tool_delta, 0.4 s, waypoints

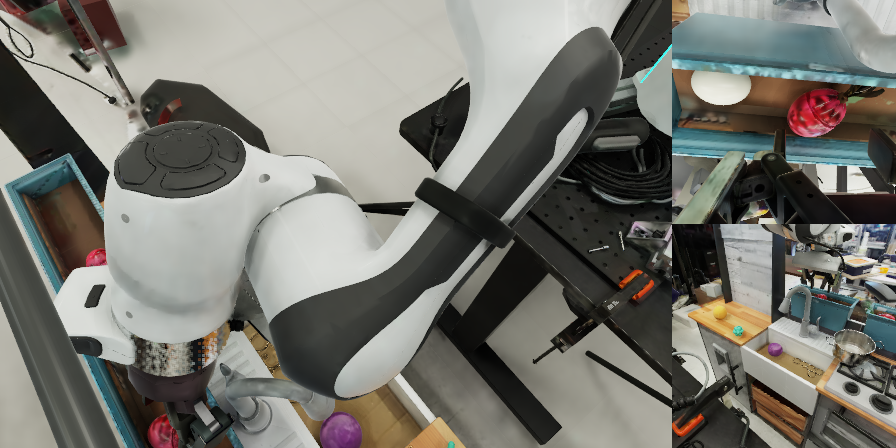R -174 512 65, -26 92 -28, 71 -1 -70, 64. Camera 815, 0 86 51, 100 0 0

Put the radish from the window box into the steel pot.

R502497555500499502501
